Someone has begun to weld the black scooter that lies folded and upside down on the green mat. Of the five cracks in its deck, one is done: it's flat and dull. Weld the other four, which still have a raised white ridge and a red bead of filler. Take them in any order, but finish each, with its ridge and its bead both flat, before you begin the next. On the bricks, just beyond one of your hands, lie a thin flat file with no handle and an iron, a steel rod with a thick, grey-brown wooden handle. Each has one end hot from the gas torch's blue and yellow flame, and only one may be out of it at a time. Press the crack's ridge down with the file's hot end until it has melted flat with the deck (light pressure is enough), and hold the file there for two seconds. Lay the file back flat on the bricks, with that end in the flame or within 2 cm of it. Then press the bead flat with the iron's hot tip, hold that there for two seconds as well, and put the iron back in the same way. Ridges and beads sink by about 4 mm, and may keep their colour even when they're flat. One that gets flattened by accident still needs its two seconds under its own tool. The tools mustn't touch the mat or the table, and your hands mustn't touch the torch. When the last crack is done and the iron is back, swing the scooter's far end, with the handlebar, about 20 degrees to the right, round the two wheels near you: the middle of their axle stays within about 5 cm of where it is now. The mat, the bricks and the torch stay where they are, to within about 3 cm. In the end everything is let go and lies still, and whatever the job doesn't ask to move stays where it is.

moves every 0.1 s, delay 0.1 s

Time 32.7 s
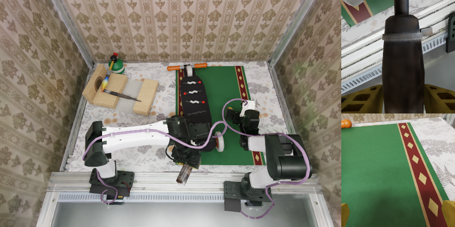C561 R587712372508541591599503489093 L515690294517595475591475468037

hold
hold
hold
hold
hold
hold
L499501500
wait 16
L498487504502497496490
L497474509504494492490
L501463522507489487490
L506451536511483483490
L511452559515476482490
L518457574519471483490
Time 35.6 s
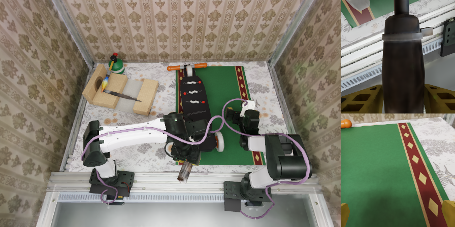C561 R587712372508541591599503489093 L515687297522595477593472476037

L518471587518467486490
L518480593517464489490
L514488597515462491490
L510494599514462494490
L501496599513462494490
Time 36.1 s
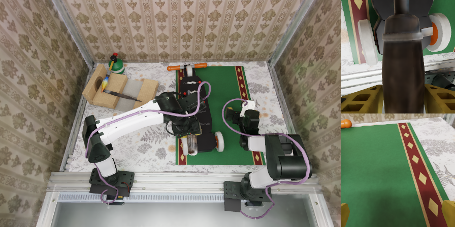C561 R587712372508541591599503489093 L519683329533594501593467517037

L494493600514461494490
L487491600515461495490
L482490599516461496490
L475493597516462497490
L468495594515462498490
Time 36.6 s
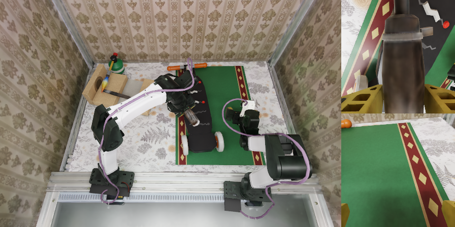C561 R587712372508541591599503489093 L514689361528594518576467556037

L460497590515463499490
L456498588515463500490
L450499584515464501490
L446499582514463502490
L442499577514465503490
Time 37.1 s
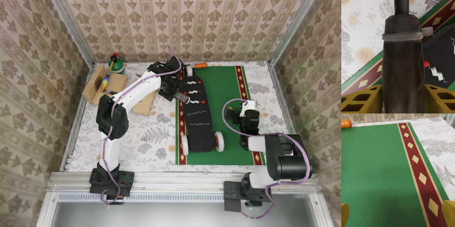C561 R587712372508541591599503489093 L498697389515594529546467583037

L438500572514466504490
L437502564514470506490
L437503558513473507490
L444504551512478508490
L449504546511481508490
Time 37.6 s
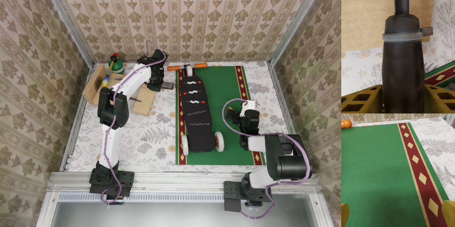C561 R587712372508541591599503489093 L478706408501594533516467593037

L458502539511486508490
L465500534511489508490
L479504515504495506490
L491510498497501504490
L495504496498502503490
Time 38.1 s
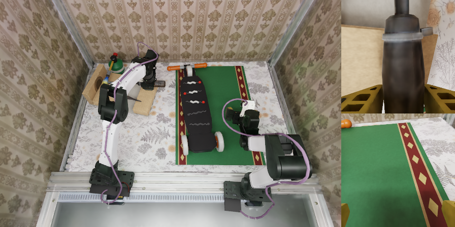C561 R587712372508541591599503489093 L469714414496595531507469595037

L494499497499502504490
L492496499501501505490
L492496499501501505490
L492496500501501505490
L492496499501501505490
L493496500501501505490
L493496500502500504490
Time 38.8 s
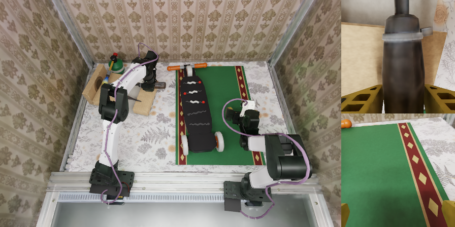C561 R587712372508541591599503489093 L470715413497596529509472595037

L493496501502500504490
L493496501502499504490
L495493503503499502490
L497493503
L498494502
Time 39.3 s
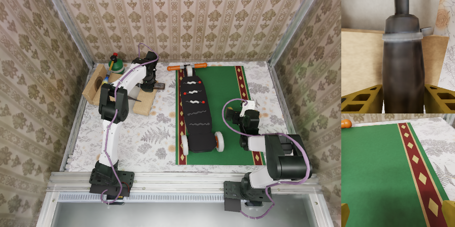C561 R587712372508541591599503489093 L468716413494596529510472595037

L499494502
L500493502
L501492503
L501492503
L501492503
L501492503
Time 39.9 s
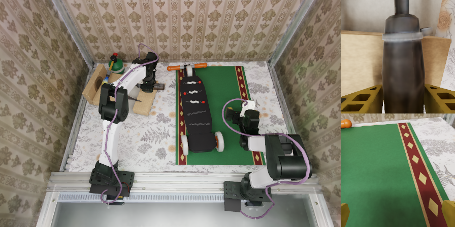C561 R587712372508541591599503489093 L468716412493596528510472596037

L501494503
L500497502
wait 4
L500511499497500501490
L499522498495500502490
L499526497494500502490
L499530496493500503490
L499529496493500503490
L499530496493500502490
L500522497495500502507
L500515498496500501500
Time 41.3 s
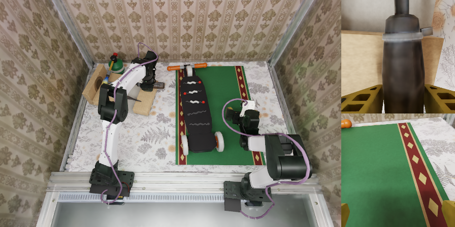C561 R587712372508541591599503489093 L468715413494595530510470595037

L500515498496500501520
L500516498496500501519
L501516498496500501512
L502517496495500500500
L503517495494501500500
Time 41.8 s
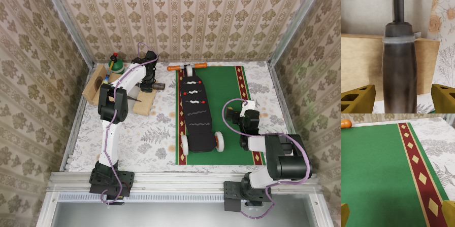C561 R587712372508541591599503489093 L467714414492594532510469594055

L503517495494501499500
L502513492494501499500
L500510488494501499500
L496501486496502501508
L491492485497504502508
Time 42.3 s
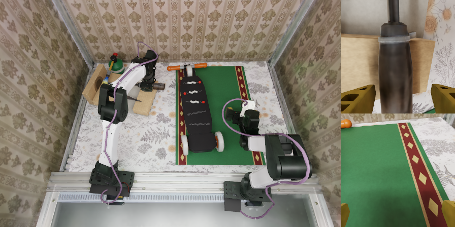C561 R587712372508541591599503489093 L467714415492594533510468594058

L478486482498505505508
L466479482499505508500
L451484478497506514500
L442494476494507518500
L439510471489508521500
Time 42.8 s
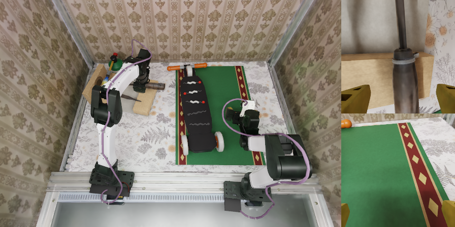C561 R587712372508541591599503489093 L454708410485593533517469594066

L441519470486509522500
L451530470483509520500
L461537471481509517500
L474537476482507513500
L482541478483506510500
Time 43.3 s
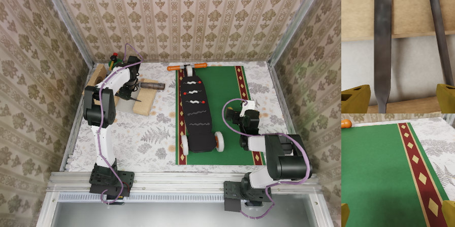C561 R587712372508541591599503489093 L436715402468592522529488595066

L488544480483504508493
L491546479483502506493
L494531486489500504491
L495517492494499502495
L496510493496499502500
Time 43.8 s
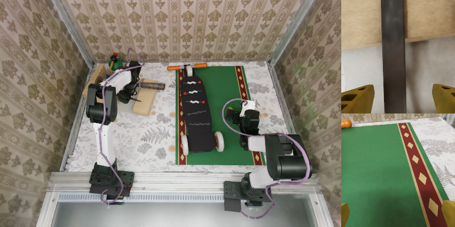C561 R587712372508541591599503489093 L435722400464592515532497595057

L496510493496499502500
L497510493496499502500
L497510493496499502500
L497510493496499502500
L497510493496499502500
L498510493496499502500
L498510493496499501500
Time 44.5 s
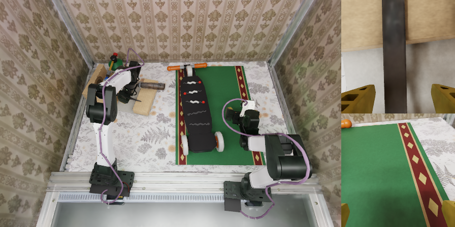C561 R587712372508541591599503489093 L434723400463592514531498595055

L499508493496499501500
L499505494497500500500
L499502495
L500501496
L500501497
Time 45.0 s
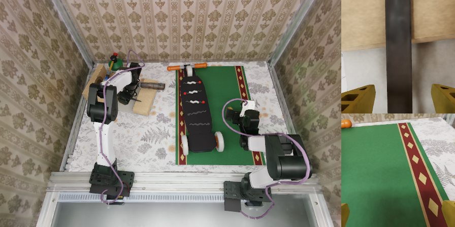C561 R587712372508541591599503489093 L434725399463592512531500595055

L500500498
hold
hold
hold
hold
L500499500500500500460
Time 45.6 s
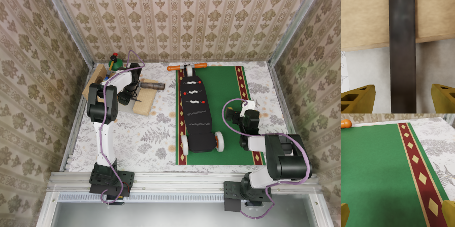C561 R587712372508541591599503489093 L434725398462592511531501595055

L501499500500500500460
L500499500500500500463
L500499501500500500480
L500499501500500500480
L500499501500500500480
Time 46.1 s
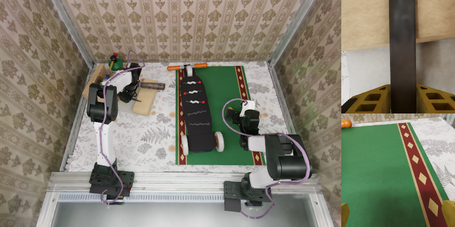C561 R587712372508541591599503489093 L434725398462592511531502595021

L505484504505501499490
L509468507509502498490
L519455508512504496490
L527443510514506495490
L544436508515511492490
L558437505513516491490
L571445497509522490490
L578453489505527490490
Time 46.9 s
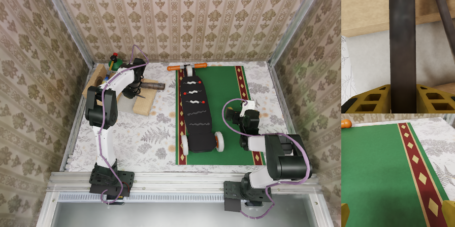C561 R587712372508541591599503489093 L444713398468592521540493591021

L581461480501532492490
L582464476499534492490
L581464471499536493490
L580464467499537493490
L577464461499538493490
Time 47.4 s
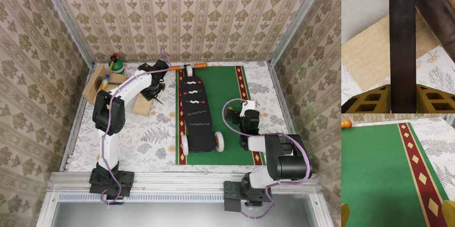C561 R587712372508541591599503489093 L476706386483595525575496566021

L575463457499538492490
L571463452499538492490
L569462449499538491490
L564462445499537491490
L560463443498536491490
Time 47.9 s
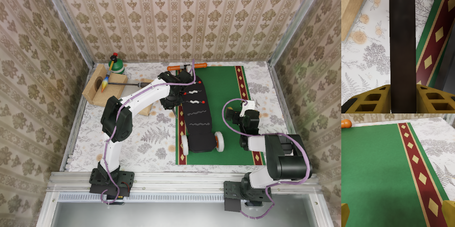C561 R587712372508541591599503489093 L501702367496598521597499526021

L552471445497534493490
L547480448496531494490
L537488457495526496490
L530494465495521497490
L522500480498515498490
